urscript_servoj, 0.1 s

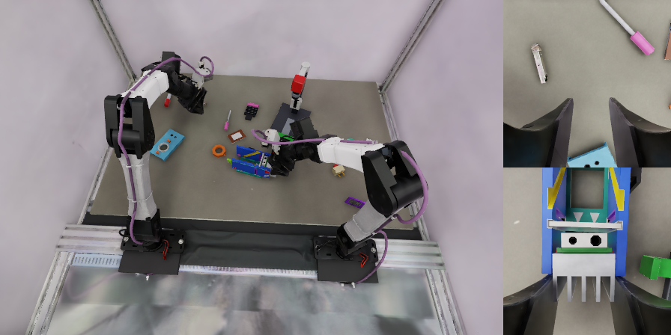R joints 29 92 48 -13 -31 -40, 276 -76 51, 15 68 -72, 98 -22 -1, 49. L joints -2 125 105 -43 29 40, 502 221 89, 36 -51 -78, -77 -64 6, 40. Camera -192 -1 869, 49 1 -87, 4 -100 2
servoj([0.4983, 1.6112, 0.8391, -0.2214, -0.5420, -0.6920]) # right
rq_move(112) # right
servoj([-0.0418, 2.1876, 1.8363, -0.7506, 0.5145, 0.6912]) # left
rq_move(139) # left

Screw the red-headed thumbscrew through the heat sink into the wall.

rq_move(155) # right
servoj([0.0008, 2.2361, 1.8842, -0.6786, 0.4291, 0.5742]) # left
